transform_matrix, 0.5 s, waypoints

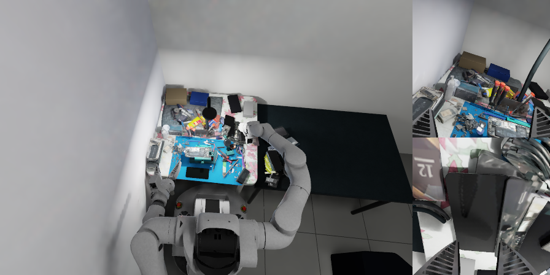R 744 -193 51, 56 0 -83, -11 99 -7, 48. L 360 249 250, 94 -3 -35, 9 -94 32, 119. Camera -100 38 1399, 48 2 -87, 5 -100 1
right matrix: -0.820 -0.105 0.563 0.744 -0.125 0.992 0.003 -0.193 -0.559 -0.068 -0.826 0.051; gripper: 0.048
left matrix: 0.338 0.092 0.937 0.360 0.330 -0.944 -0.026 0.249 0.881 0.318 -0.350 0.250; gripper: 0.119

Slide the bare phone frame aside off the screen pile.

right matrix: -0.817 -0.105 0.567 0.745 -0.129 0.992 -0.001 -0.192 -0.562 -0.074 -0.823 0.048; gripper: 0.050
